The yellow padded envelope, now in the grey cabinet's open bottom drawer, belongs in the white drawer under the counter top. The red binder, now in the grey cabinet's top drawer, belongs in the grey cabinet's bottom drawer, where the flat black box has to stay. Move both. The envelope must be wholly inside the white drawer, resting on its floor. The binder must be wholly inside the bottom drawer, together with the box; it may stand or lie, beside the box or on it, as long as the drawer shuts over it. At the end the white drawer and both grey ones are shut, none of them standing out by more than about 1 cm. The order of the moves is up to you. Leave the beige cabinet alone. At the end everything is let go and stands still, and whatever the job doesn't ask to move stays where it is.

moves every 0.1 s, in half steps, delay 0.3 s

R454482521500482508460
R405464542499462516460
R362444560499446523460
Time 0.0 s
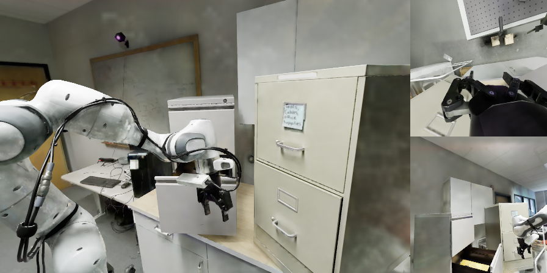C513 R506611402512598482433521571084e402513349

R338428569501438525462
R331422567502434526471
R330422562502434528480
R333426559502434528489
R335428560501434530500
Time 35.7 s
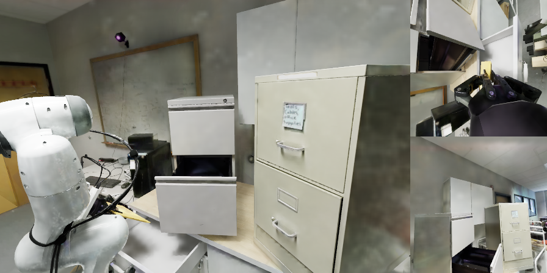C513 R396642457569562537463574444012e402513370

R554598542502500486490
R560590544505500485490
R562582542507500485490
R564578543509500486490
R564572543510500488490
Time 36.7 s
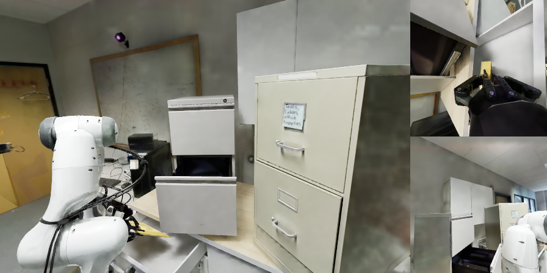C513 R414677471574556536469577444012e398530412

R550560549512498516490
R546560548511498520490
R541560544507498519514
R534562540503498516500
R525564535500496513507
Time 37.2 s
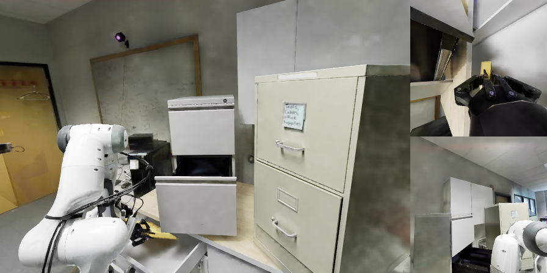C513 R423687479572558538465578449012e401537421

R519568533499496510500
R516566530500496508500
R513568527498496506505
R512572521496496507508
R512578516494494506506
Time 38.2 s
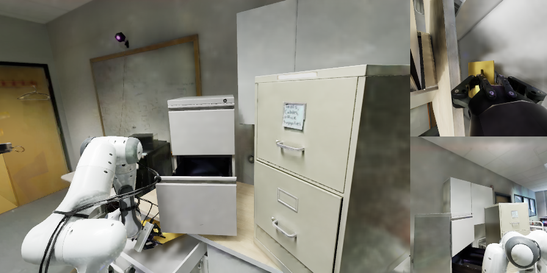C513 R431707492564567537454573450031e409552433

R504520493494492500500
R503518490494492500512
R504518489494492500512
R503516490494494500510
R505502497
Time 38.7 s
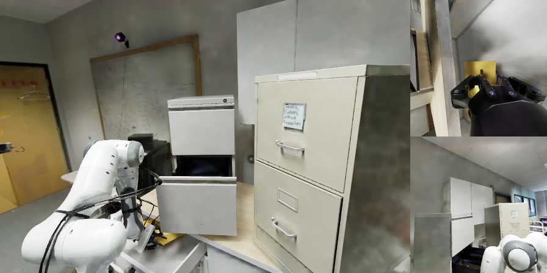C513 R431710494564567538453573450034e409556435

R504498499
R504498499
R504498499
R505498497
R505498497
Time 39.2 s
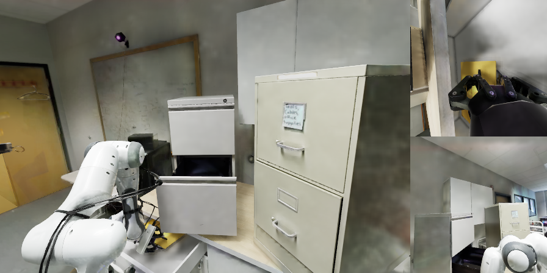C513 R431712493563568537454571447044e409556435

R505498497
R505498497
R505498497
R505498497
R503498497
R505498497
R505498497
R505498497
R505498497
R505498497
R505498497
R503498497
R505498497
R505498497
R505498497
R485484487
R468468475
R448450465
R433434454
R420402446503500497460
R420374442504500493460
R414348434507500490460
R410332424508498488469
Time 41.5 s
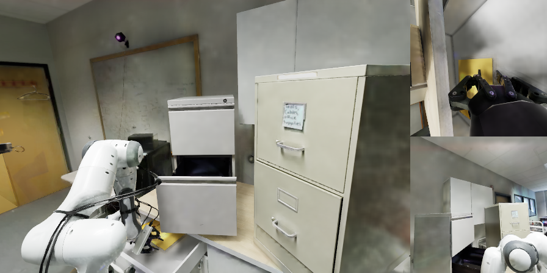C513 R424711490561570537453569445042e408554434

R405330416509496486478
R404334410509496484486
R398362403512494483495
R392388402512494481500
R385426397515494479500
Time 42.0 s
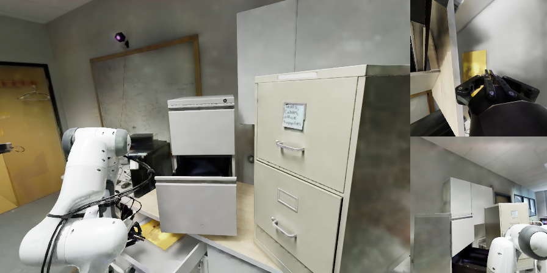C513 R404692482559570540454570446003e400540423

R379452398517496478500
R382476403519496481500
R384494409520498481500
R413524435519500485500
R442550457517502486500
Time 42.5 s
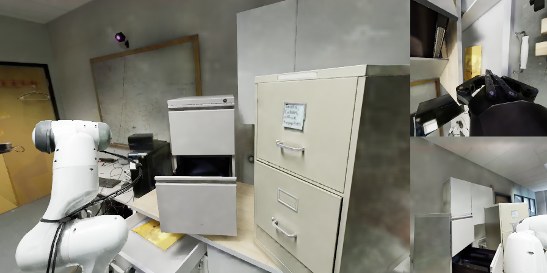C513 R379680466561564547463576446000e389532412

R481582481514504488500
R506600500512506489500
R518612516514504490500
R523616522514502490500
R516578517513502491500
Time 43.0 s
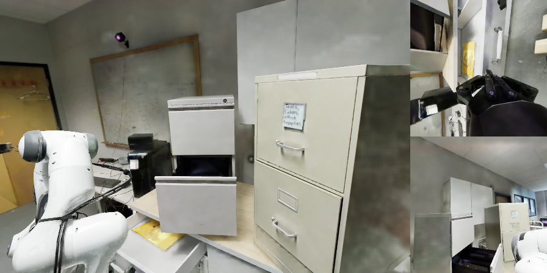C513 R363690456562558553469580449000e374544416

R507538511515502492500
R500500508514500494500
R495476509514498494500
R498468508514498496500
R502468507514498496500
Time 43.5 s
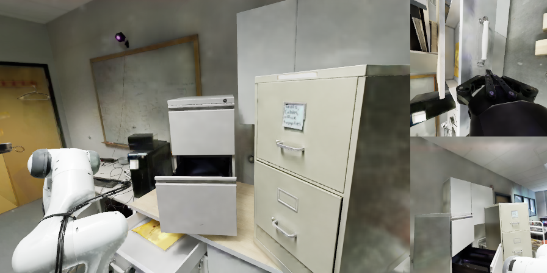C513 R366708457564556552470581449000e369559424

R503472503511498497500
R502478501507498498500
R504482499
R506488500
R507494498
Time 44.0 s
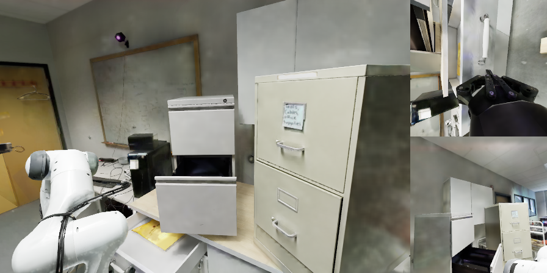C513 R365706458565552555472584454000e367560423

R507498498
R503502497
R501504498
R499506497
R498506499
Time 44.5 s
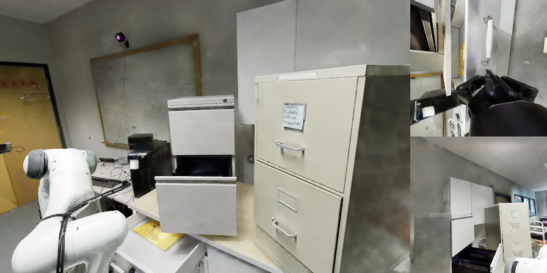C513 R366704459565551556473585455000e367559422

R498506499
R498506499
R498506499
R498506499
R498504499
R498504499
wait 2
R505504510
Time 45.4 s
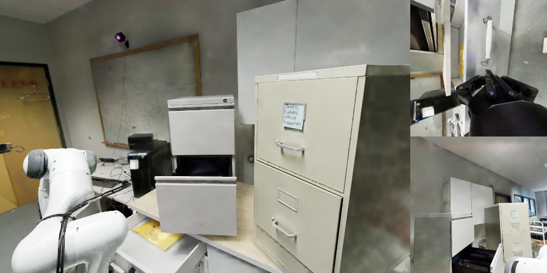C513 R365705458565552556472585454000e367559422

R511504518
R516506528
R519506533
R518506535
R517506534
R522504543
R531502556
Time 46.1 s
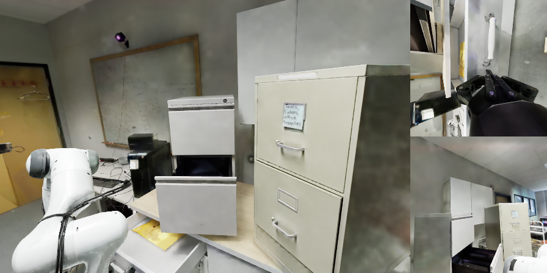C513 R369705462565552556471584455000e369559423

R547500579
R559498600
R573496621
R584494635
R590494643
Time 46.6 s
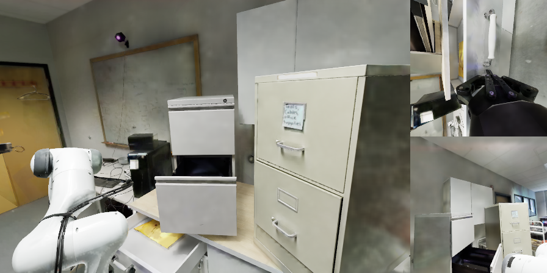C513 R373707468564553556470584455000e372559426

R591494645500498494500
R589494645500498494500
R590494643500498492500
R589494645500498492500
R589496645500498492500
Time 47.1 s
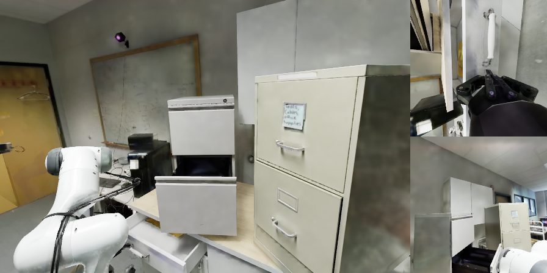C513 R387707490564554555469583454000e381560430

R588498642500498492500
R585498639500498492500
R570498618501498490500
R556500597503498490500
R540502573502498492500
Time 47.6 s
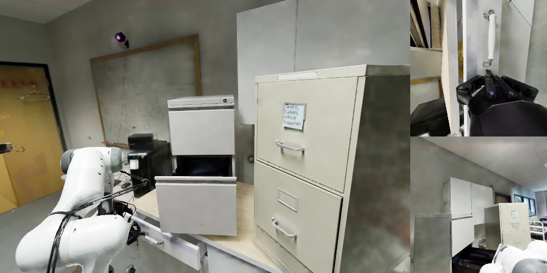C513 R401706512563555555468583454000e389563435

R528504559500496492500
R522504551500496494500
R521504548500496494500
R517504541500496494500
R512504535500496494500
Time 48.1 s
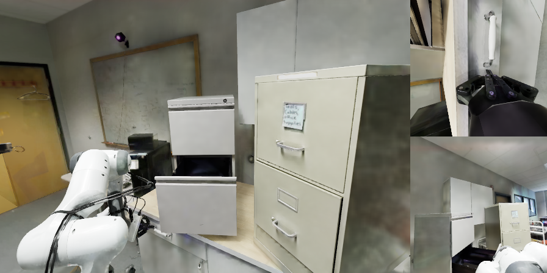C513 R408706522565553555469584455000e394566437

R511502533500496494500
R511502533500496494500
R511502533500496494500
R511502533500496494500
R511502533500496494500
R511502533500496494500
R511502533500496494500
R511502533502498494500
R511502533
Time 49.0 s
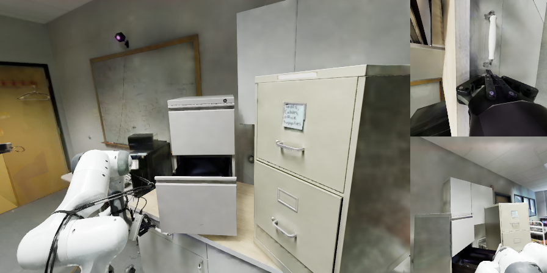C513 R409706524565553555470584454000e394566437

R511502533
R511502533
R487490502499496496500
R464476474
R442462444499496497500
R424450416496496499500
R425428404497502503540
R439412399498510508540
R465384416498524518540
R487364433497536529540
R505348449496546539540
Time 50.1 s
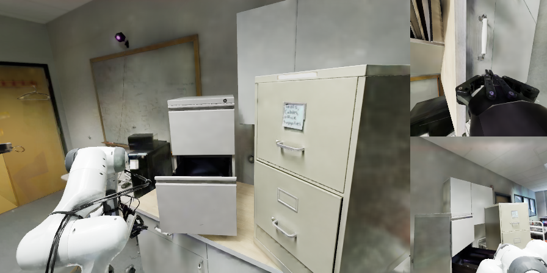C513 R396701514561558555467581451012e393558433

R515340459493550548540
R519338464492550552540
R518338464492550554538
R514342460492550554530
R509346459490550553521
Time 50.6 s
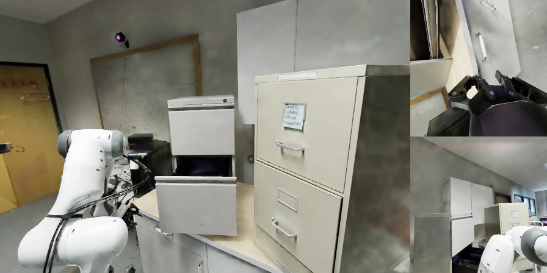C513 R395677508557573538436568465054e399539421

R506348460490548551513
R504352461492548552505
R507354464494546553500
R513358466496544553500
R527360468499544552500
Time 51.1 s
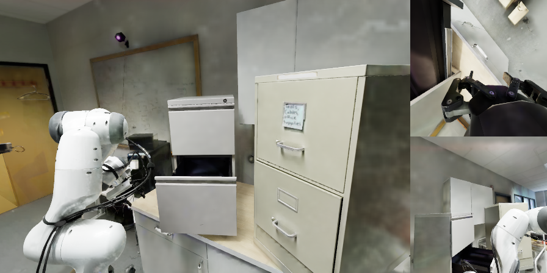C513 R398648506537591518408539492084e408522402

R537362469499542550500
R548364473504540547500
R557364480509538547500
R573366487515536546500
R586368493517534545500
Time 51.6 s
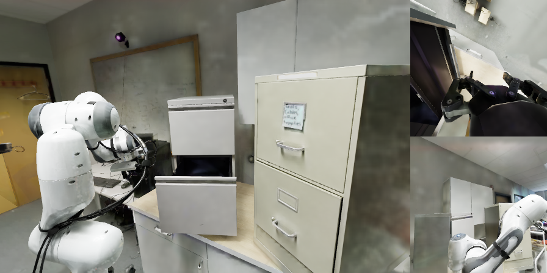C513 R403623506512598515402509520084e410515386

R594370500522534543500
R597370505524532543500
R596372509527532542500
R596372513527530542500
R593374516529530542500
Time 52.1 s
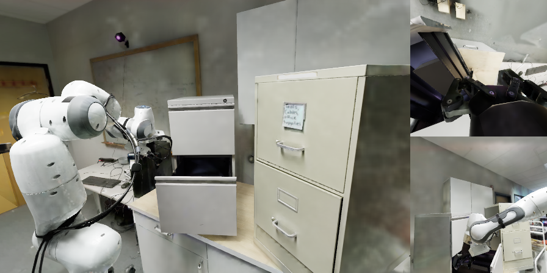C513 R423597507491595530414478545084e410512372

R592376522531530543500
R590382526533532542500
R588388527536534540500
R589394532537536537500
R589398536540540533500
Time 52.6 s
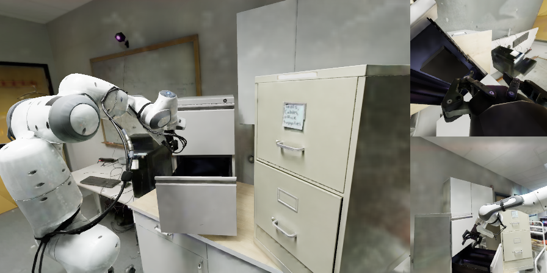C513 R449571510481581556440445558084e412511366

R589406538543544530500
R589410538543546530500
R589414538545548531500
R589418538545548531500
R588422542544548528500
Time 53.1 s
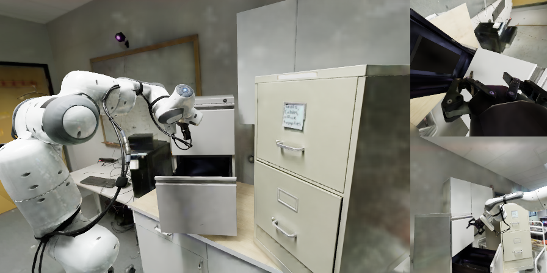C513 R471551515488559580470421553084e413511365

R588426548542546526500
R560452565530530518500
R534476580517516512500
R511494573509504505500
R500500561505500504500
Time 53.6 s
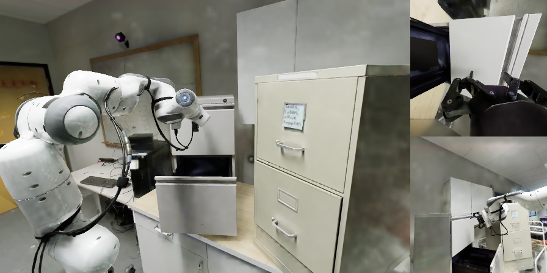C513 R490536517510534594500406534084e414511366

R492500546505496504500
R487496536504496501500
R484496531504496501500
R483496528
R486500525
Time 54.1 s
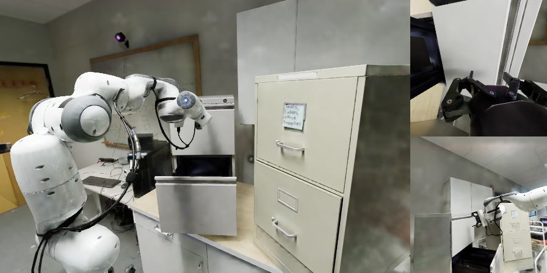C513 R493535523513532594504405532084e417512372

R492502519
R497502510
hold
hold
R499498496
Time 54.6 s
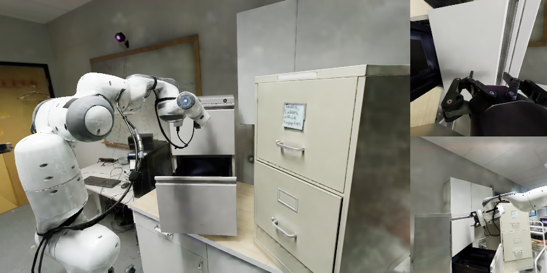C513 R491535526511531595504405531084e418512374

R499500496
R499500496
R499500496
R499500496
R499500496
R499500496
R499500496
R500502506
R501504517
R502506528
R503508539
R504508541
R506508542
R507506540
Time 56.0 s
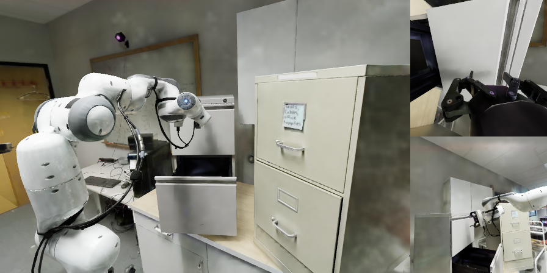C513 R491535528511531595503405530084e418512375

R507504538
R506504535
R506504535
R504504533
R506504529
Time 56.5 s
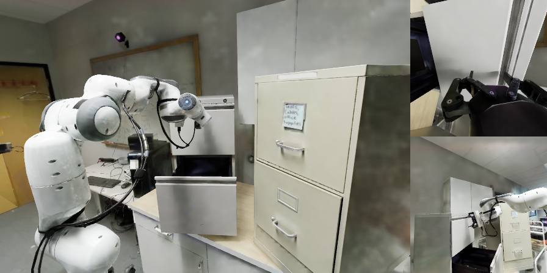C513 R491536532511531595503405531084e420513379

R504504526
R505504525
R502504521
R503502518
R502502515
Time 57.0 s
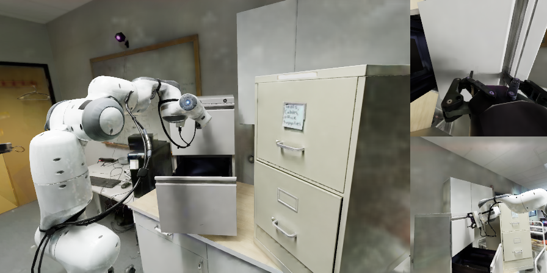C513 R492537535511531595502405531084e421514381

R502500515
R502500515
R500502513
R501502509
R501500504
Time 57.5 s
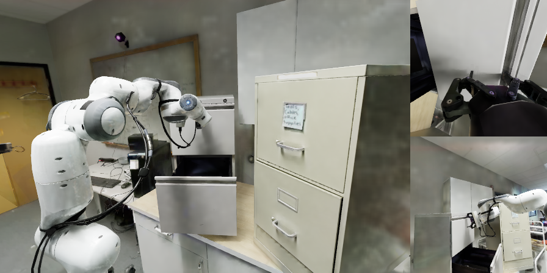C513 R492537536511531595502405531084e421514382

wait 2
R500524500497500503500
R500552500493500502500
R500578500491500503500
R500602500487500502500
R501626498483500501500
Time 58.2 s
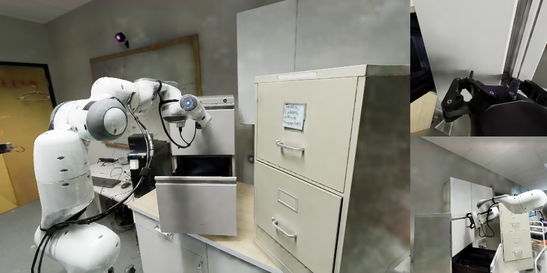C513 R492538537511531595503405531084e421515383

R501654498479498502500
R499652483479498502500
R496652465477498501500
R495652448477498501500
R492652431475498501500
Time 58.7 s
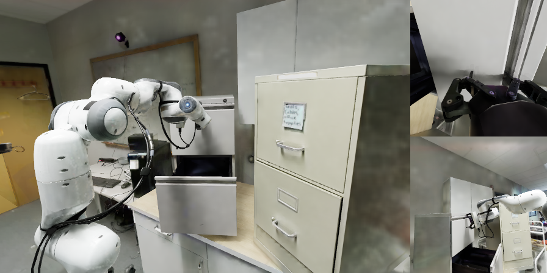C513 R492538538512529595504404529084e421515383

R489652400475498501500
R485652374474498502500
R482652350474496502500
R480652335474496502500
R478652328474496502500
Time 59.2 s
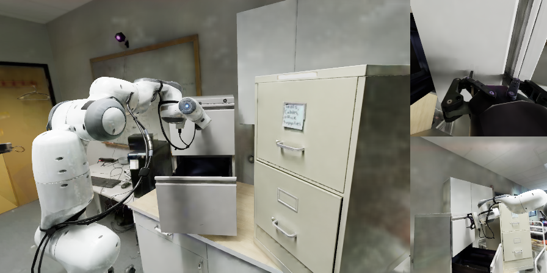C513 R492538534512528595504404528084e420514380

R477652323474494502500
R477652323476494503500
R477652325475494505500
R478652328475494505500
R478652328476494503500
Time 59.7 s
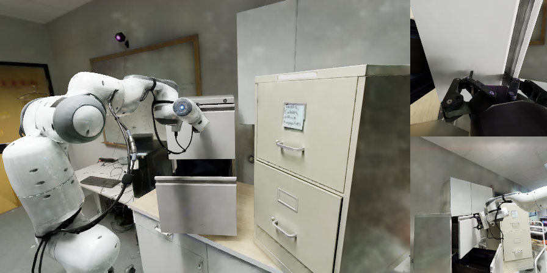C513 R490538515513529595503404528084e413511364

R477652330474494502500
R477652330474496502500
R477652330474496504500
R477652332474496504500
R476652334475496507500
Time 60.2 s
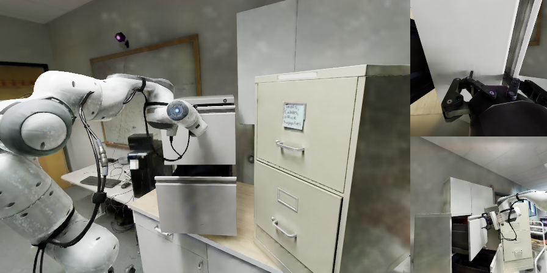C513 R488538496513528595503404528084e406513349

R476652335475496507500
R475652337474498509500
R474652339474498509500
R474652341474498509500
R475652344476498509500
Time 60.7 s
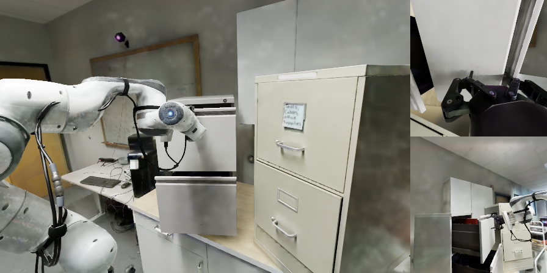C513 R486538475512528595501404528084e395518333

R477652378476498509500
R481652412476500509500
R486610456481500509500
R490570486485498508500
R492530506487496507500
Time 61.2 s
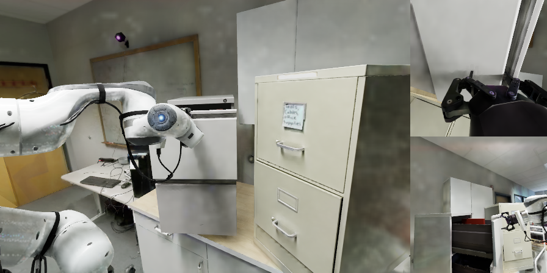C513 R483538453513528595501404528084e383527322

R495490517494496506500
R495490517494496506500
R493492517494496505500
R491498514494496505500
R490496512495496503500
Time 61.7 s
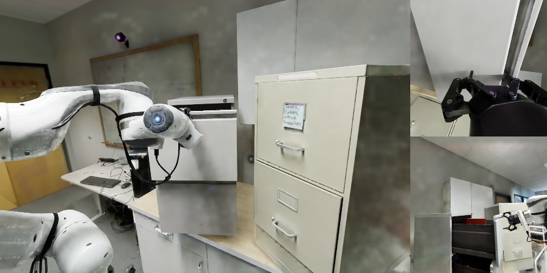C513 R484538452513528595502404528084e381529320

R489496509495496503500
R489496507495496503500
R489496507497496503500
R490496505
R491496503
